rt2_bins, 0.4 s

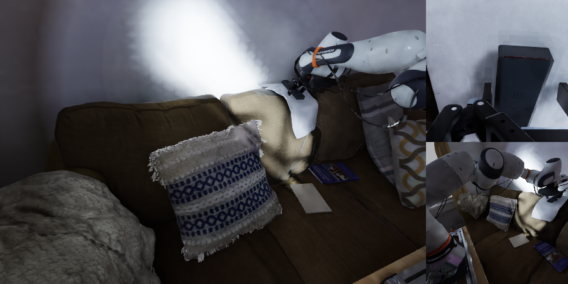R 897 -78 540, 46 0 -89, 0 100 0, 70. Camera -15 762 994, 76 -33 -56, -36 -93 7

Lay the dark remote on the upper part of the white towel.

0 128 128 128 128 128 128 51
